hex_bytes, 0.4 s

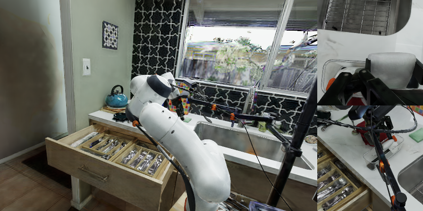R 222 380 1052, 49 87 -1, -24 12 -96, 64. Camera 747, 3 28 96, 99 -11 0

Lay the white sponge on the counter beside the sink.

8C17C66DF7FA84896EBA1
